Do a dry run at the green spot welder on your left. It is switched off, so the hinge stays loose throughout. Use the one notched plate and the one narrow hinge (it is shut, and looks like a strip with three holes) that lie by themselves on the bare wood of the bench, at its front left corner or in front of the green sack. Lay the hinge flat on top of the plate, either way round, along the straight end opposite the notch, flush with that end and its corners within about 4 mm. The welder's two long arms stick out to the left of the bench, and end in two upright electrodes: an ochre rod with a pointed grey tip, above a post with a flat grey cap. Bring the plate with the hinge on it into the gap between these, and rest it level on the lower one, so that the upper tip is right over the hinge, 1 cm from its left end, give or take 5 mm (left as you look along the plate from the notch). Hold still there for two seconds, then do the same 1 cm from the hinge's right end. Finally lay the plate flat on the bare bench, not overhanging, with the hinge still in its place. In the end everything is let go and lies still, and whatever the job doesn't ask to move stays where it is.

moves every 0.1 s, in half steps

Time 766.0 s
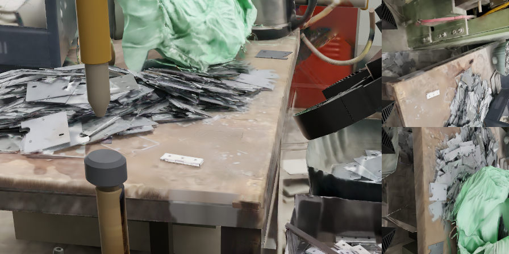C523 R569571521422559519523500597095e687559497 L524567410425555536546504589095e628559345

R493502517499500498488 L495502507500506500481
R487506534500500496488 L489504513499514498481
R477506558499502494490 L483506519499520498484
R473508567498500492495e453498569 L478506519499522498492e444472444
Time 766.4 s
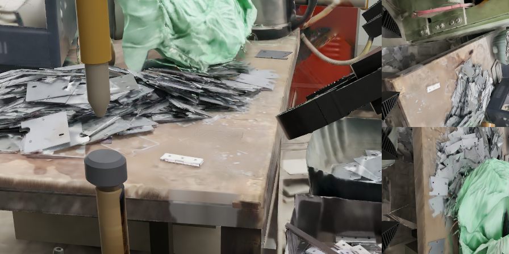C523 R566573528424563517523500597083e681560502 L522568413430556545556503583076e623557341

R472506574499500494500e462488580 L477508521499522498500e442466440
R476508581501502493500 L475510516497522499500
R473508572498502492500 L479510525499524498500
R470508571498502492500 L477510521499524498500
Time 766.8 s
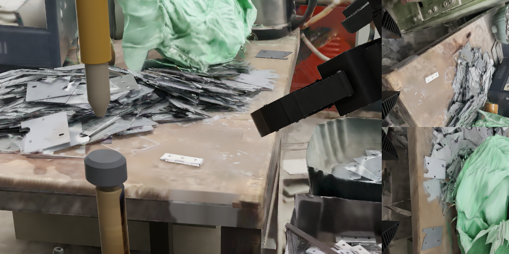C523 R561575543428567517523500597082e673558516 L517570418439557556569503572076e612551332

R480504547e490474558 L484506513499516498500
R484506545500500496500e498466563 L484506513497514499500
R482514560500500491500 L485508522499522498500
R475512571498500492500 L478508523499524498500
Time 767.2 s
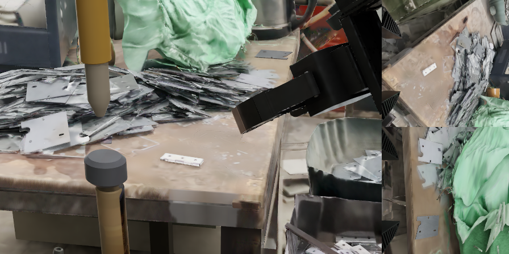C523 R557576553430570516523500597082e669552528 L514571422448558563579503562076e604546328

R482506546e489464551 L483508511497514499500
R483506548499502494500e490458553 L485506515497514499500
R479512557499500489500 L485508522499522498500
R474510573500500491500 L477508521499524498500
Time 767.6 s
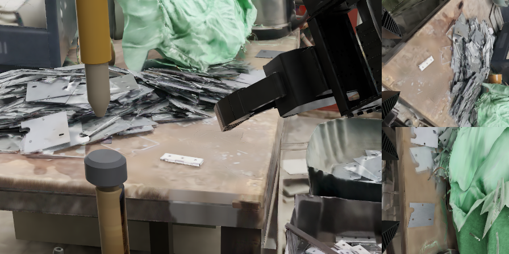C523 R553578564434574515523501597082e666545538 L511572426458558569586502550076e595542326

R482506546 L483508511497514499500
R481518540500506496500 L483506514497516499500
R469530544499508494500e467476523 L483508523499524498500
R464534551499510494500e462474526 L475508521497524499500
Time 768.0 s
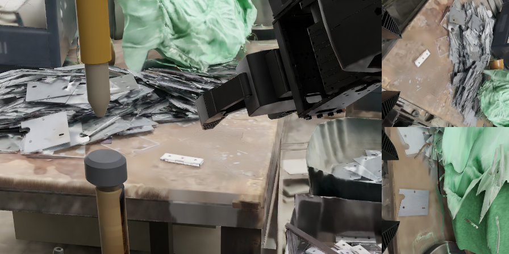C523 R548581572437576516526501597082e661540542 L509573429467559574592502539076e588538326

R471536539500512496500 L473510526497528499500
R474538519499512498500 L468510533497534499500
R484524504500506500500 L464512534496536497500
R496506502 L463512536496536497500
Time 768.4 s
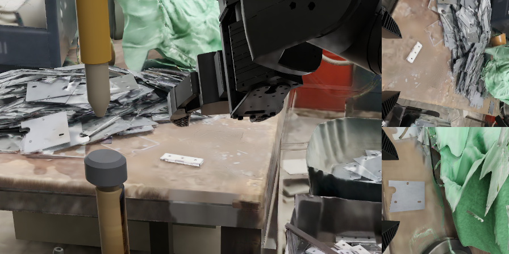C523 R544588577439577521533500595082e655541542 L503576436489561578599501513076e574535334

R499498503 L464510538497536499500
L464510538497536499500
L463512536496536500500
L463512536496536500500
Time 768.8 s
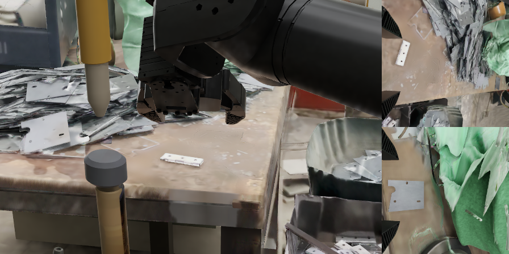C523 R544588577439577521533500595082e655540543 L497578443512563576599500485076e562535348

Re505490509 L475518534497530499500
Re505490509 L486524528498522501500
L494526522499516498500
L496520518499514498500
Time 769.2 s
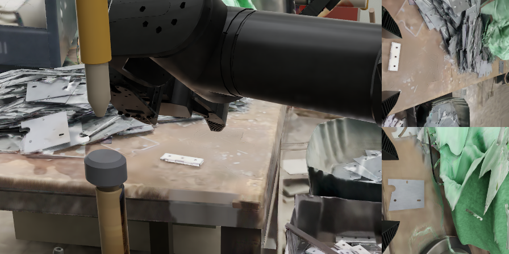C523 R544588577439577521533499595082e655539543 L495582449523564573595500470076e556534361

L496512509500508500500
L498510505500504500500
L501512506498504501500
L505512509500506500500
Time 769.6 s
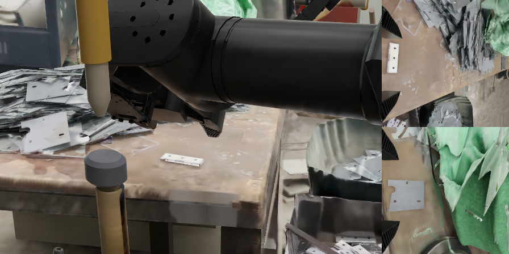C523 R544588577439577521533500595082e655539543 L495585451526564572594501465076e554533366

L505510509500506500500
L501512506499504498500
L503512510500506500500
L502508504
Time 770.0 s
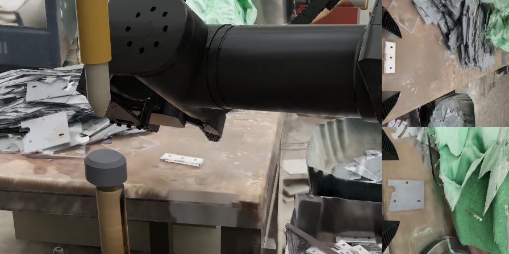C523 R544588577439577521533500595082e655539543 L495587452529564571592501462076e553533370

hold
hold
hold
R489510506 L498510505
R480520513 L495522512
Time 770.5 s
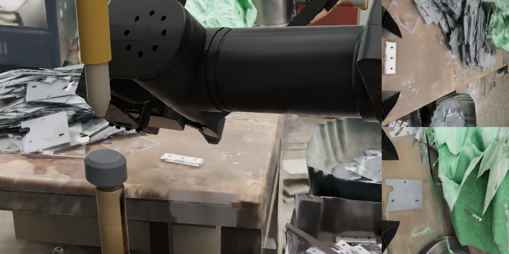C523 R542589578439576521533500594082e654539544 L495589453529564571592501461076e553532372

R468532520 L495536521
R463538520 L494538522
R471530514 L495530516499500498500
R486526508 L495524507e490478558
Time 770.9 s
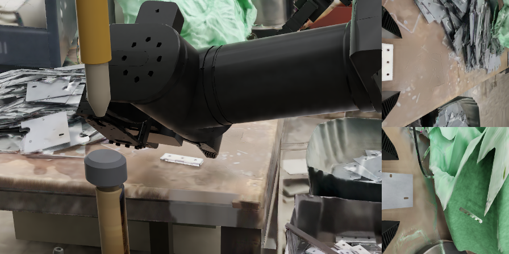C523 R536595582439576521533500594082e649538544 L494595456530564571592500461076e551531382

R491526505 L496522502
R497524499 L497518499
R498516496 L499510498
R498508496498500501488 L498504501
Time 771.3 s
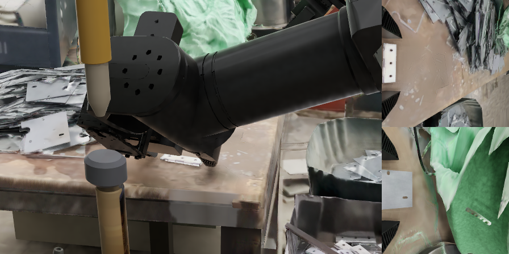C523 R536598583439576521533500594082e648539543 L494598456530564571592500461076e550528390

R500506496498500501488
R501504497500500500480 L499500503500502500486
R501504497499500498486 L498502501500502500486
R500502496500500500483 L499502503500502500480
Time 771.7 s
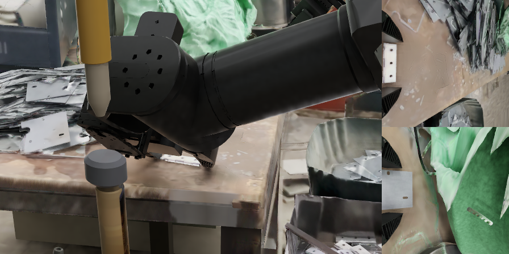C523 R536598583439576521533500594062e647539543 L494598456530565570592500461064e550527390

R500504496500500500489 L498502501502502499487
R501506497499500498482 L500504500502500499481
R502506499499500498485 L501506497499500498486
R504506498499500498486 L501506497499502498486
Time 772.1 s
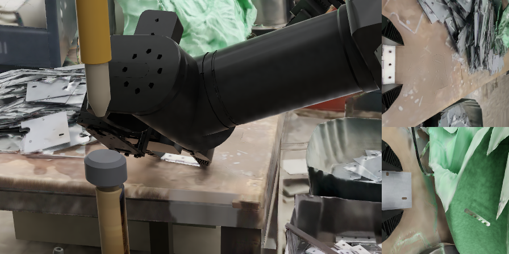C523 R535598583439576521533500594056e647539543 L494598457529564571592501461057e550527390

R504506498499500498486 L502506499499502498486
R504506498 L502506499
R504498498 L501498497
R504490498 L501490497
R502476499 L500476500
R498462501 L498464501
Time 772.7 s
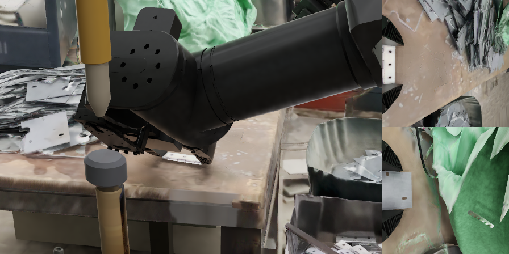C523 R537597581441578520533501594056e647539543 L494596456531564570592499460057e550527389

R494464506 L496470502e511532424
R492476507 L506486499e509522454
R496488505 L505494504
R495488503 L498496501
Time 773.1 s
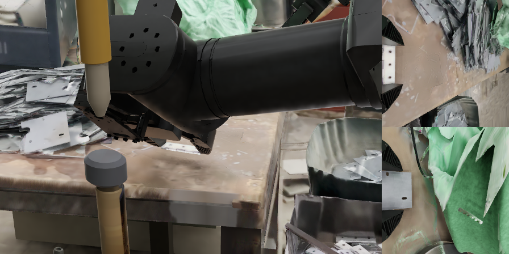C523 R536595582440577521533500594056e647538544 L494594456530565570592499460057e551531382

R495488503
R495488503 L498494501
R496490505 L499494503
R497492504 L499496503
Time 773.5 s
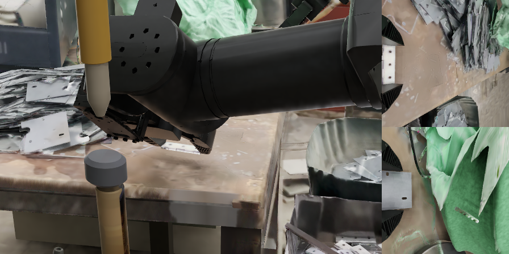C523 R536594582440577521533500594056e647538544 L494593456530564570592500460057e551531382

R498496501 L499498498
hold
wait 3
R507482496 L500494500
R516466491 L500488500
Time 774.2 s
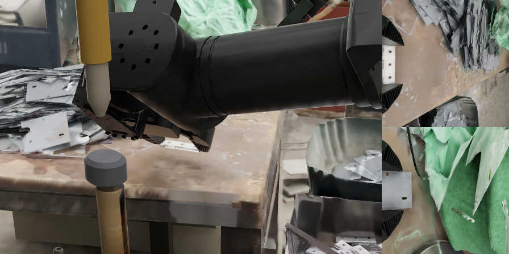C523 R536591581439577521533501594056e648538544 L494592456530564570592500460057e551531380

R512464468 L500488496500496500490
R503474443 L499492489500494500490
R496480429 L498496488500494500490
R492484431 L499498489500494500490
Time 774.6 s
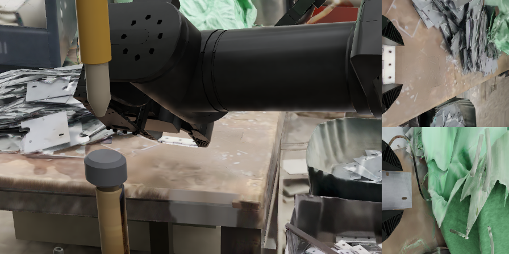C523 R537585571440577522534500594056e648541541 L493590454528564571593500464057e552532375

R489488429 L499500489500492500490
R486492424e490520478 L499502489500492500490
R491496450e500504496 L501502493
R493496454 L499502494502496499490
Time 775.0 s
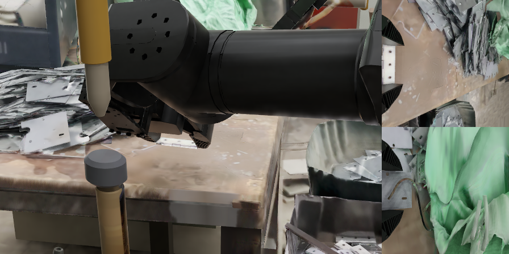C523 R535583559440577521534500594056e646545537 L493590453525564573595500468057e554534370

R490490444 L497500490500494500490
R484490420 L497502486500492500490
R489492451e495504496 L498500492
R488494452e499498503 L499504494500496500490
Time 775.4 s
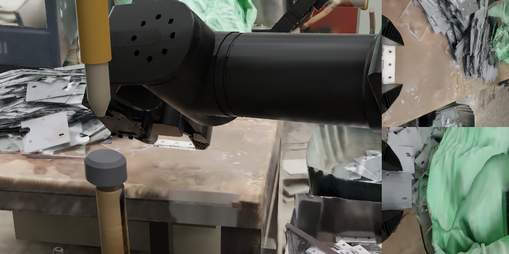C523 R533581548439577521533501594056e643548533 L492589451522564574596500472057e555534367

R488496449 L498502492500494500490
R482498421 L498502488500492500490
R487498448 L500502491
R487500448e491500496 L500502491500496500490
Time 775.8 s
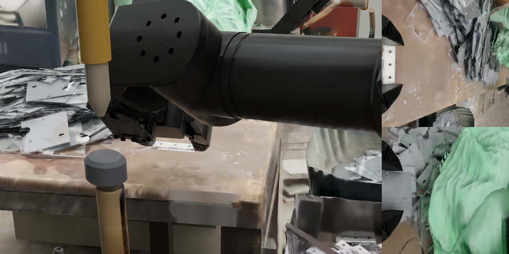C523 R530580537439577521534501594056e639550529 L491589449519564574597500475057e556535364

R484500441e487502493 L497500490500494500490
R481502424 L495500487500492500490
R486500449 L499502494
R483502448 L499502494500496500490
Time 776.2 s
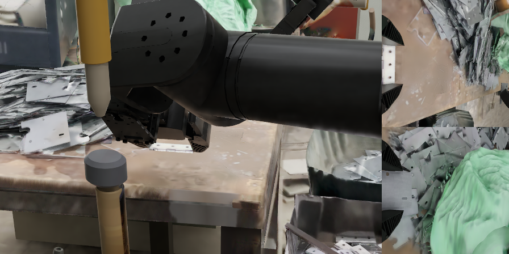C523 R527580526440577521533500594056e636552525 L491589447516564575598501479057e557536361

R480504443 L497502490500494500490
R476508422 L497500486500492500490
R486506453e486502487 L500502491
R483508452e484500488 L499502494500496500490
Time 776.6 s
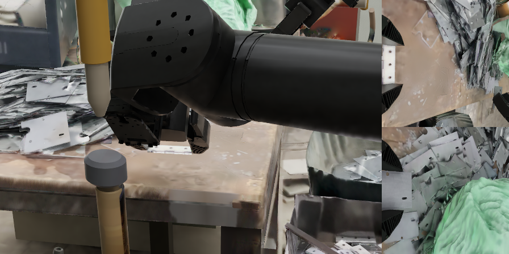C523 R523581514439577521533501594056e632553520 L490589445513564576599501483057e558536359

R480512447 L497502490500492500490
R475514425 L497502486499492498490
R483508452 L500502491
R481510453 L499500494500496500490
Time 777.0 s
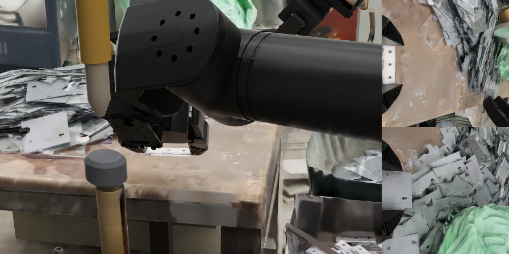C523 R519583504439577521533501594056e627554514 L489588443510564576599500487057e559536357

R476514447e477496483 L497500490500494500490
R471520427e471494480 L497502486500492500490
R482514455 L498502492
R482514455 L500502491500494500490
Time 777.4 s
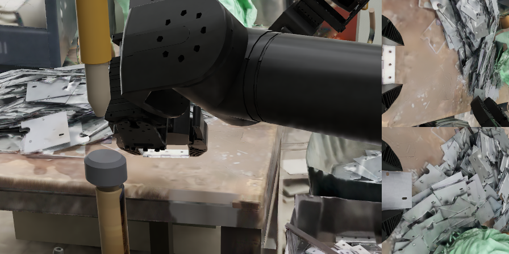C523 R514585493439577521533500594056e623553511 L488588441506564576600500491057e560536354

R476516447 L497502490500494500490
R471518427e468490474 L498502488500494500490
R481514453e476486497 L499502494
R481514458 L498502492500494500490
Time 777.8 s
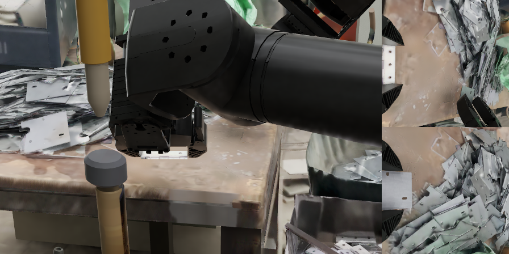C523 R510588483439577521533501594056e617552506 L488588439503564577600500495057e561537352

R476518447 L497502490500492500490
R472520428 L497500486500492500490
R482512455e475484491 L500502491
R486520466e479484503 L498502488500494500490
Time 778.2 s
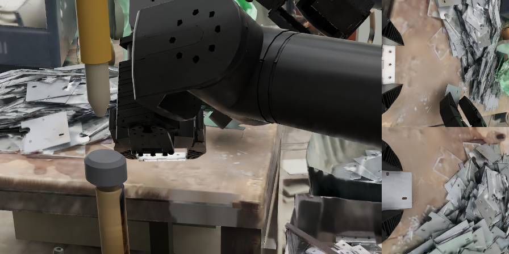C523 R505591472439577520533502594056e613550501 L487588437500564577600501500057e563537350

R483532473 L496500484500490500490
R492538473 L494500481500488500490
R500534488 L495500482500490500490
R501524502e495492516 L497502486499492498490
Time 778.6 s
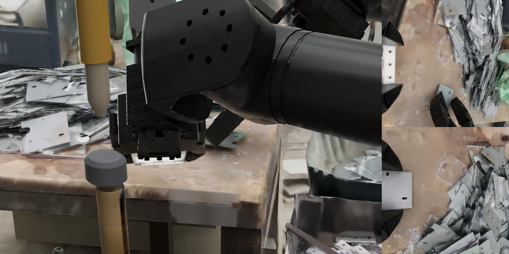C523 R503597468439577520533501594056e611549500 L486587434494564576600500507057e564537347

R504518500e493488520 L498502488499494498490
R500506504 L500502496
R501506502
R500504500502500499514
